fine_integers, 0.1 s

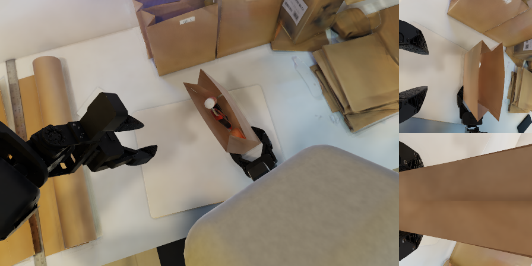R 340 -144 45, 92 6 -38, 20 -91 35, 69. L 347 123 288, 17 -58 -80, -96 -28 0, 54. Camera 155 58 909, 26 -8 -96, -30 -95 0
34005,-14390,4481,24088,5549,16327,6851,34747,12254,28752,21302,-16076,7126,5409

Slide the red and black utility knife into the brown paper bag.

33789,-14716,3907,24806,5088,16550,2716,34731,12238,28740,21305,-16075,7140,5439
